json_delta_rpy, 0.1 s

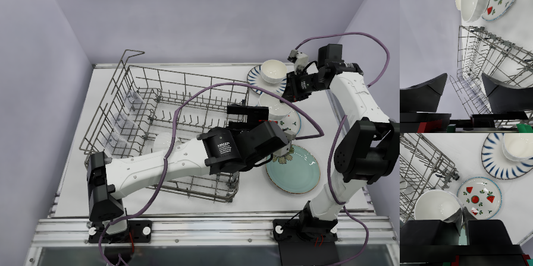R 428 -265 172, 45 50 -74, 49 -83 -27, 7. L 251 -61 291, 82 -26 -51, -54 -5 -84, 88. Camera -111 44 856, 50 0 -87, -1 -100 0

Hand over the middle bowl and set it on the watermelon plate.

{"right": {"position": {"x": 5.2, "y": -7.3, "z": -9.1}, "rotation": {"roll": 0.2, "pitch": -0.8, "yaw": 0.2}, "grip": 0.00}, "left": {"position": {"x": 2.3, "y": 6.1, "z": -3.1}, "rotation": {"roll": -1.0, "pitch": 1.5, "yaw": 1.4}, "grip": 1.00}}
